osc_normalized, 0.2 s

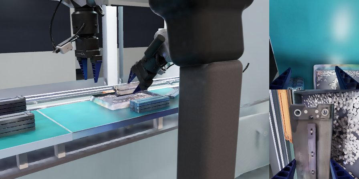R 356 -16 56, 73 -2 -69, -69 1 -73, 53. L 261 244 135, 0 -1 -100, 100 0 0, 71. Camera -598 707 298, 77 -60 -21, -61 -79 0

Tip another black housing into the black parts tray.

[-0.115, 0.033, 0.034, 0.004, 0.259, 0.013, 0.23, 0.000, 0.000, 0.000, 0.000, 0.000, 0.000, -0.39]
